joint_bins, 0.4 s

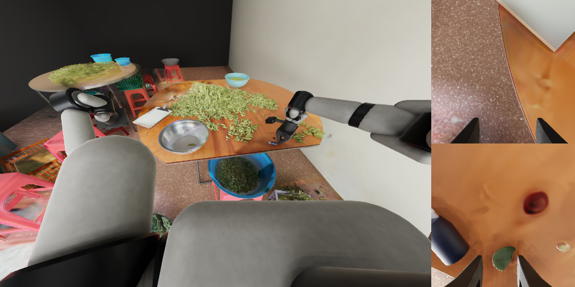R joints -57 49 -57 -91 18 70 -51, 516 -286 19, 1 0 -100, 71 -70 1, 23. L joints -11 36 37 -110 57 89 19, 520 489 128, 60 21 -77, 34 -94 1, 37. Torso joints 513. Base. Camera 63 60 468, 70 0 -72, 0 -100 0

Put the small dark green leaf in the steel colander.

131 128 128 130 127 126 129 68 128 128 128 128 128 128 128 105 128 128 128 128
